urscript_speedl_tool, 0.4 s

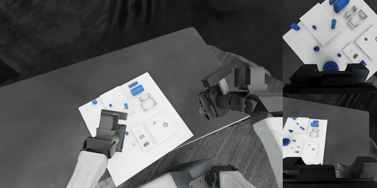R 247 589 218, -33 83 44, 81 1 59, 59. L -107 722 108, 6 93 37, 99 0 -16, 30. Camera 762, 0 91 42, 100 0 0

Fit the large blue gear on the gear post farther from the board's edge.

speedl(in_tool([0.000, 0.000, 0.000, 0.00, 0.00, 0.00]), a=5) # right
rq_move(50) # right
speedl(in_tool([-0.006, 0.000, 0.012, 0.00, 0.00, 0.00]), a=5) # left
rq_move(203) # left
